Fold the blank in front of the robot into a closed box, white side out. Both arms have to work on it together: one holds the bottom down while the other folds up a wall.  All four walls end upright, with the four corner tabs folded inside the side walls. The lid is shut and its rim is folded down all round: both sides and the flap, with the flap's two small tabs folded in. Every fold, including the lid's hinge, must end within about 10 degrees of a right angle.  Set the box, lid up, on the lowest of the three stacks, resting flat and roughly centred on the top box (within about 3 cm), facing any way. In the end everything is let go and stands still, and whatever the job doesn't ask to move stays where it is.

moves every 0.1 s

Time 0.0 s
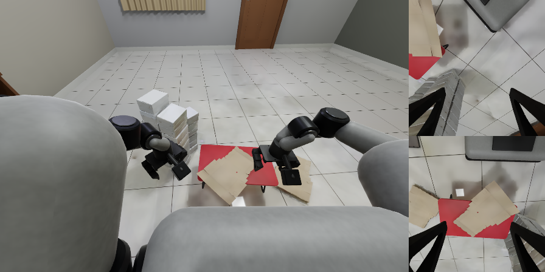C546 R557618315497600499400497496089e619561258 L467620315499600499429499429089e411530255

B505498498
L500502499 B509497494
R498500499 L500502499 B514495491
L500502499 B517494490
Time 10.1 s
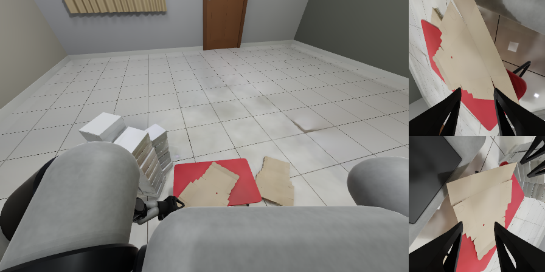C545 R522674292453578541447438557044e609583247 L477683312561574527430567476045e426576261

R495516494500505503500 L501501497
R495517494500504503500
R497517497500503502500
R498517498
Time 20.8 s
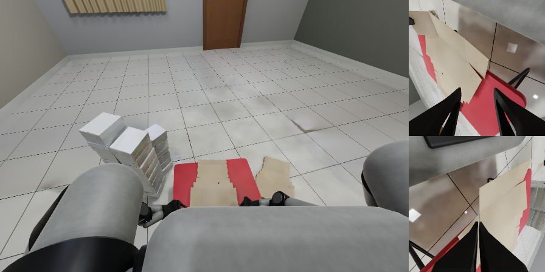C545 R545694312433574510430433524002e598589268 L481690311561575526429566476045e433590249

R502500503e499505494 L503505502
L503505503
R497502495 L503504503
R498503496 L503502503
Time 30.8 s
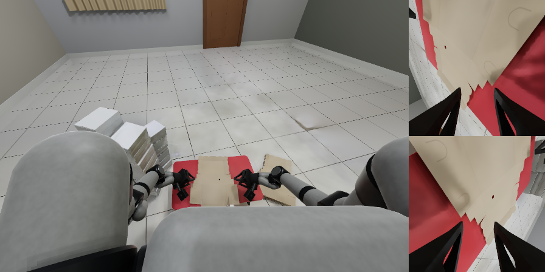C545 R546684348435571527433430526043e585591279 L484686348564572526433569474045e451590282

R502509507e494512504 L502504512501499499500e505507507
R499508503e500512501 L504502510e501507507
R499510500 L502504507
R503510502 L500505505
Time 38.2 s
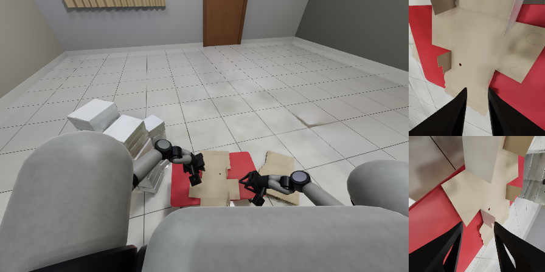C545 R545670333435571527435429527044e597595252 L495661347542591508411542485027e432588277

R503503483499503500500 L505498494499502505494
R500503483500504501500 L505500494499502505494
R498504480499504500500 L506501493499502505494
R498505479498504500500 L508500493499502505494
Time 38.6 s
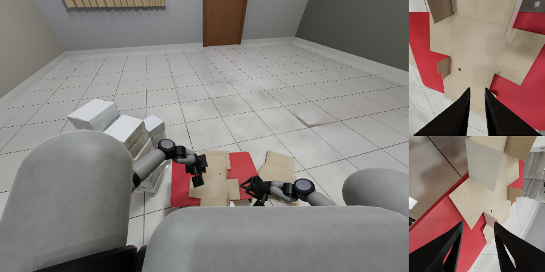C545 R545670328436570531437429530044e598595245 L497661344536593506408536487018e432587277

R499504481499504500500 L509499493499502505494
R499504482499504500500 L509499494499502505494
R499504481499504500500 L510499494499503504495
R498504481499504500500 L511498494499503504495
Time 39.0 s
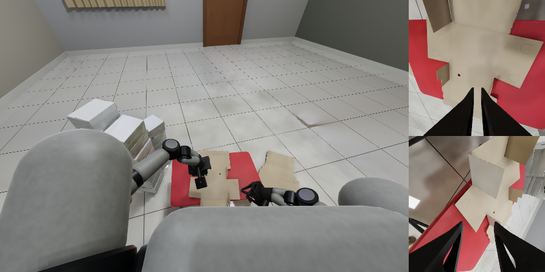C545 R545671322438570535439428534044e599594237 L500661342529596503405530489008e433587278

R497505481499504500500 L511499495499502504495
R495505481498504500500 L511501495499502504495
R494505482499504500500 L511502495499502504500
R495504482499504500500 L511502494499502504500
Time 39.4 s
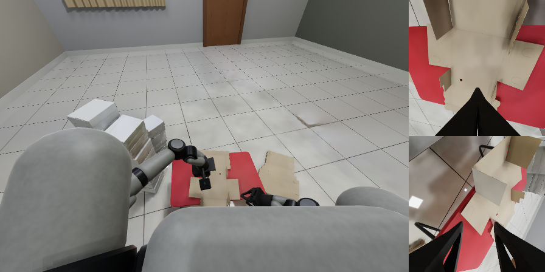C545 R543672317440570539441428538044e598594230 L503661340524597501403524491000e435588279

R495505482499504500500 L511502494499502504500
R495505482499504500500 L510503494499502505507
R495505482499504499500 L510502494499502505500
R495505483499504499500e504494489 L510502495499502504500
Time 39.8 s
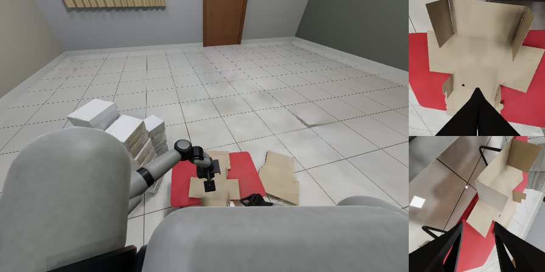C545 R542674311443570543444429542044e597593224 L507662337518598499402518493000e438589281

R492506485499504500500e504495493 L507506496498502504500
R488506485499503500500 L505509497498502505500
R485505487499503501500 L504510498499503505500
R484506487499504501500 L505510497499503505500
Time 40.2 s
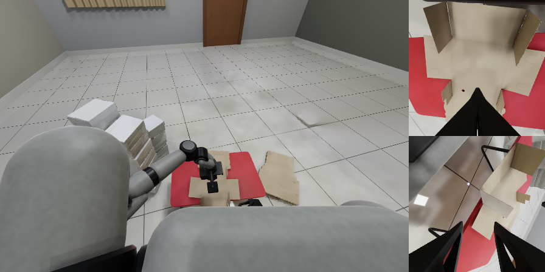C545 R539676307446571546445429545044e597592221 L508665336513599497401513495000e441589282

R485506488499504501500e498501495 L504510497499503505500
R485506488499504501500e501499498 L504510497499503505500
R487506488499503500500 L504510497499503505500
R490505491500504500500 L504509497499503505500
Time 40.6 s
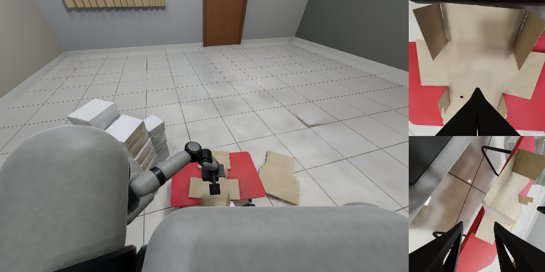C545 R535678304450571549448430548044e595593220 L510669336507600495400507497000e445590284

R485506493499504501500 L503510497499503504500
R481506495499504501500e497504504 L502510499500502503500
R484507500499505501500e499504508 L501511499
R489508501500503499500 L502511498499502502500
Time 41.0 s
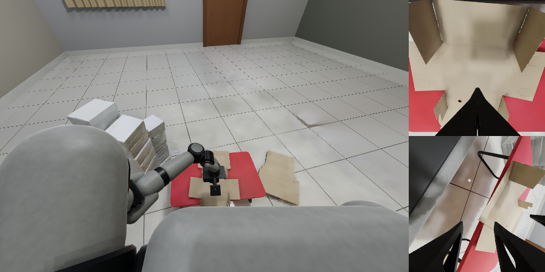C545 R528680302451570552452429552044e593594219 L509672336503600495400503498000e448591285

R492508504501504499500 L502512497499502502500
R484506501499504501500 L503511497
R486507499499504500500e495506506 L504510497499502501500
R489506499499504500500e499504508 L503510496
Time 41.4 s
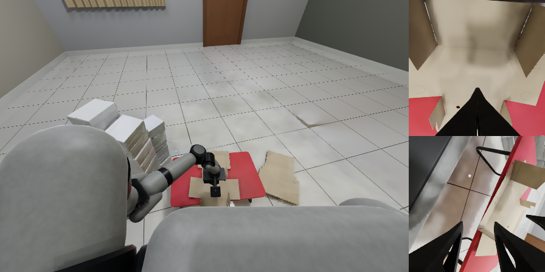C545 R523682302454570554456429555044e589597220 L509676336501600494400501500000e450591286

R492505501 L503509497
R497504502 L503505498
R496501501 L502507497
R497501499 L502509497
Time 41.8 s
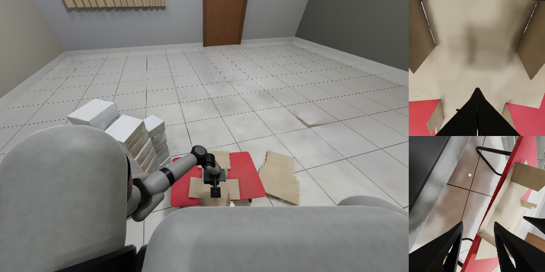C545 R523683303455570555456429555044e589598221 L510678336501600494400501500000e452592286

R498502499e506499508 L502510497
R498501499e508499510 L502509496
L503508496
R503501500 L503508496
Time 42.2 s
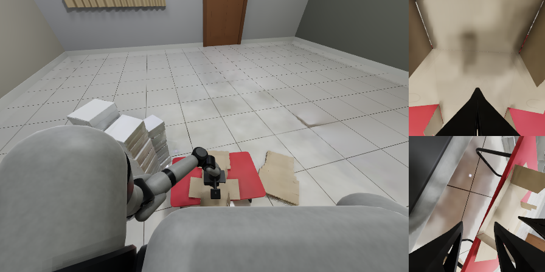C545 R522683303455571555455429555044e590597223 L510681335500600494400500501000e453592286

L502508496
L502507496
Re506499508 L502507497
Re506499509 L502507497
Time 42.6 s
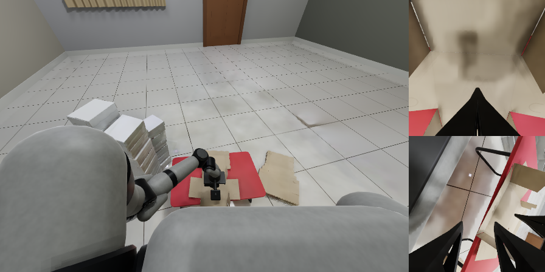C545 R522683303455570555456429555044e591597224 L510683335500600494400500501000e454593287

L502507497
R500503500 L502507498
R499503499 L502507498
R499502499 L502507497
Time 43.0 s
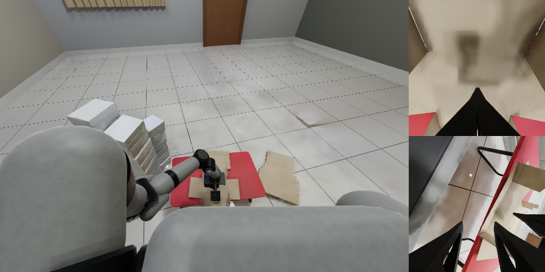C545 R523684303455571555455430555044e592597225 L510685335500600494400500501000e455593287

L502507497
L501506497
L502503498
Re503500504 L502502498
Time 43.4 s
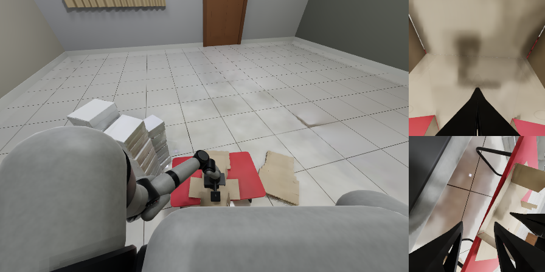C545 R522683303455571555456429555044e592597225 L510686335500600494400500501000e456593287

Re503500504 L502502498
R501501500 L501502498
R502502500 L501502498
R501502499 L500502498
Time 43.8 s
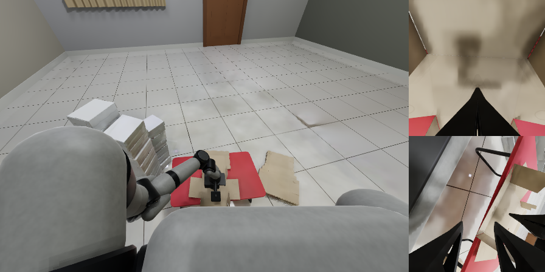C545 R522683303455571555456429555044e592596226 L510686335501600494400501501000e456593287

L500502499
hold
hold
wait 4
R498501504500502500500 L499504504500502501500
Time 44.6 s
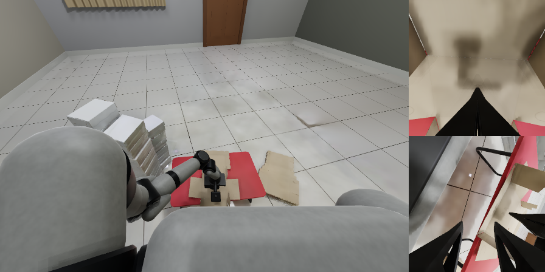C545 R522684303455571555456429555044e592597226 L510687334500600493400500502000e457593287

R496501509500504500500 L498508509500503501500
R495501510500504500500 L499508511
R495500506 L501504511
R498501502 L502505506
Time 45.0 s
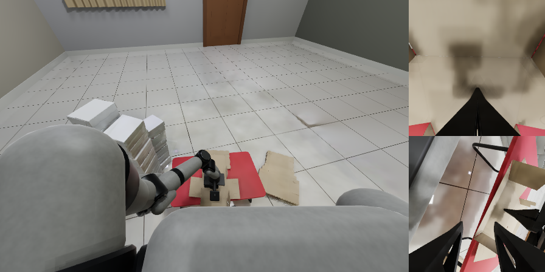C545 R521683305457570557458429557044e590598226 L510690337500600493400500504000e461592290

L500506502
L499505502
R500501506 L499504502
R501501512 L498505501
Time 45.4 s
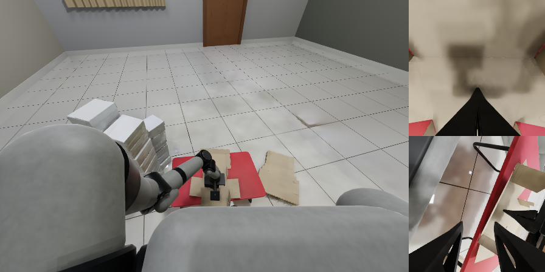C545 R521684306458571557458429557044e590598227 L511691338500600493400500505000e463592291

R501500516 L497505500
R500495515 L496505499
R500491512 L496505498
R501488511 L496505498
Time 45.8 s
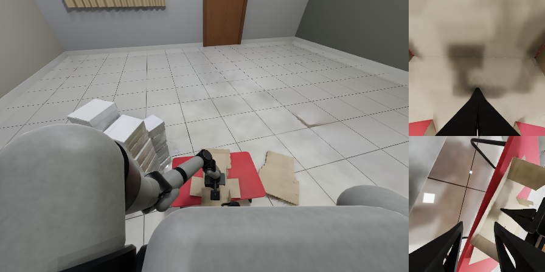C545 R521682311458571556458430557044e590599229 L511691338500600494400501505000e464591291

R501490509 L496505498
R503492509 L495505498
R502491510 L495505498
R502487514 L495505498
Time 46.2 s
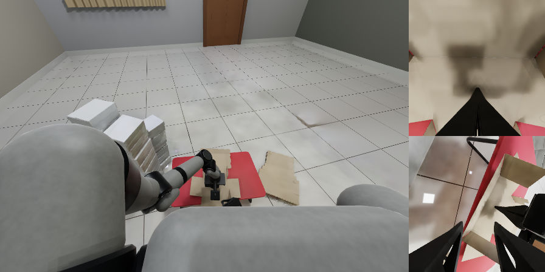C545 R521679313458571556458430558044e591598230 L511691338500600494400501505000e464591291

R502489513 L496505498
R503492513501499500495 L496505498
R504494513500499500495 L495505498
R504493514501500500494 L495505498
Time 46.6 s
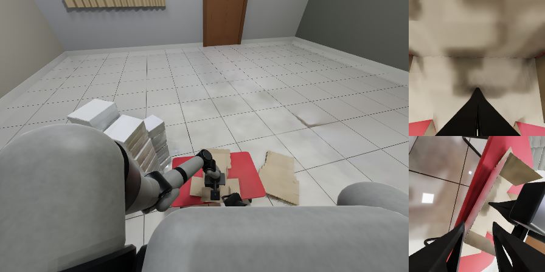C545 R522677317458571556458430557039e592598232 L511691338500600494400501505000e464591291

R503493515501500500495 L495505498
R502495516 L495505497
R502495514 L495505497
R502496512 L497504497
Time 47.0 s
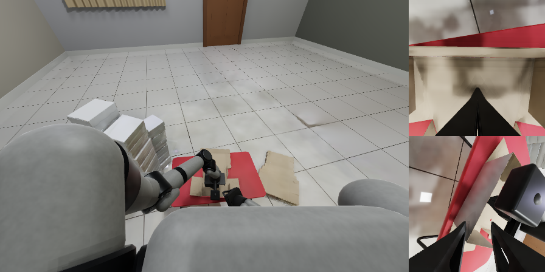C545 R522674322458571557458429557035e592598234 L511691338500600494400501505000e464591291

R501499508 L498504498
R501500506 L498503499
R501500504 L498504498
R506498499500499500500 L497504498
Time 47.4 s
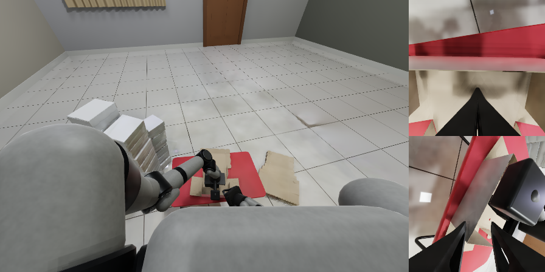C545 R522674323457571556458429557035e592598235 L511691338500600494400501505000e464591291

R510495496500498500500 L497504498
R513493493500497500500 L497504498
R511492492500496500500 L497504498
R510493490500496500500 L497504498
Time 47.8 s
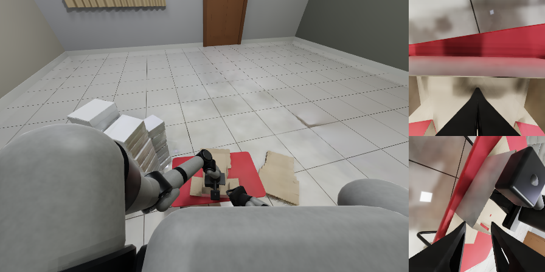C545 R527672322456572555455430555035e597594235 L511691338500600494400501505000e464591291

R511493491500497501500 L497504498
R509493493501497501500 L497504498
R510498498501497501510 L497504498
R511501503500497501510 L497504498
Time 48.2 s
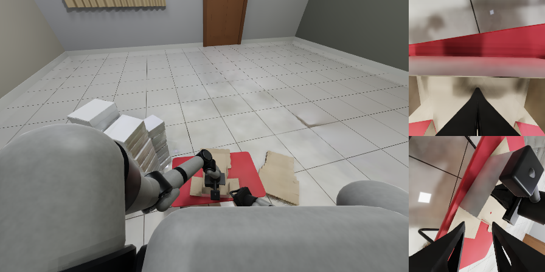C545 R531670320453571553454429554040e601590236 L511691338500600494400501505000e464591291

R513503506500497500507 L497504498
R516504508501497499500 L496504497
R515502509501497500500 L496504497
R515502508500496500500 L498504498
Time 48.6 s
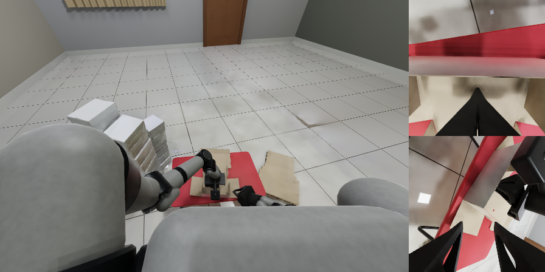C545 R535672321452571551451430552044e603589238 L511691338500600494400501505000e464591291

R515502508500497500500 L498503499
R512503511501497500500 L498503498
R509504513501497501500 L498504498
R508503516501497501500 L498503498
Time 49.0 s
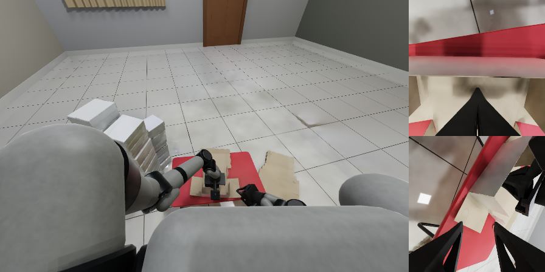C545 R540674324450572548448431550044e603589242 L511691338500600494400501505000e464591291

R506500518502497501500 L497504498
R506500518 L498503498
R506502517501498501500 L498504498
R505502515501497501500 L498504498
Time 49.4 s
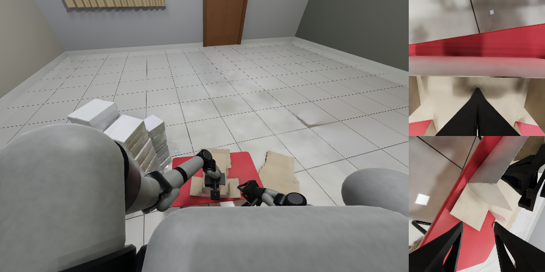C545 R542676329448572546447430548044e602590246 L511691338500600494400501505000e464591291

R505500517501497500500 L498504498
R503500518502497500500 L497504498
R503501519502497500500 L497504497
R502502518501497501500 L497504497
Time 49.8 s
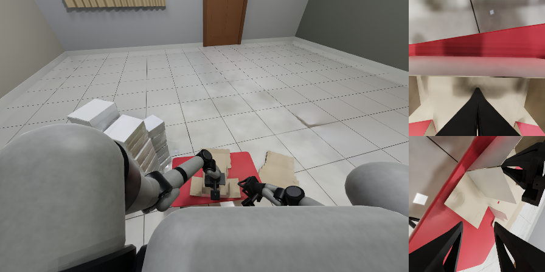C545 R544677335446572544445430546044e600592251 L511691338500600494400501505000e464591291

R502501519501497501500 L498503498
R501500519501497501500 L498503498
R501500518501497501500 L498503498
R500504515501497501500 L498503498
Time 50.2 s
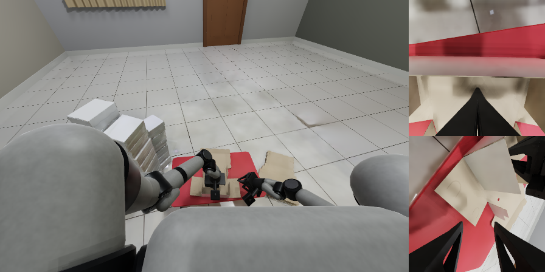C545 R545679341444572542443430544044e597593257 L511691338500600494400501505000e464591291

R499507513501497501500 L498504498
R497509512501497501500 L498503498
R497509513501497501500 L498503498
R497508513501497501500 L498503498
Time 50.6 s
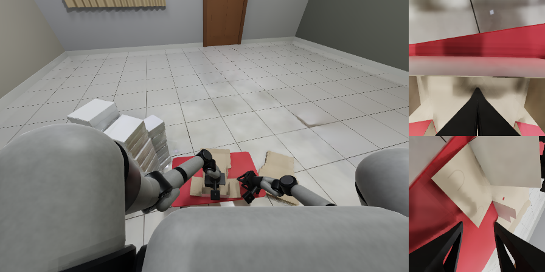C545 R545684344443572540441430541044e592595263 L511691338500600494400501505000e464591291

R497508513501497501500 L498503498
R497505511501497501500 L498503498
R491501507 L498503498
R486499504 L498503498
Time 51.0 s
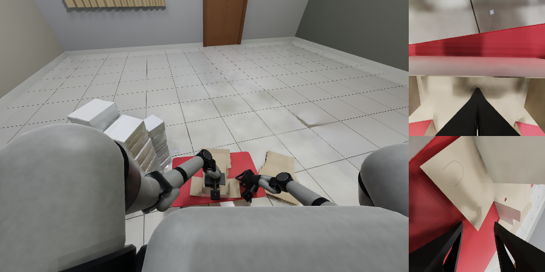C545 R544686347441571538440430539044e588596268 L511691338500600494400501505000e464591291

R486500503 L498503498
R488496501 L497504498
R490490500 L497504498
R492488500 L498503498
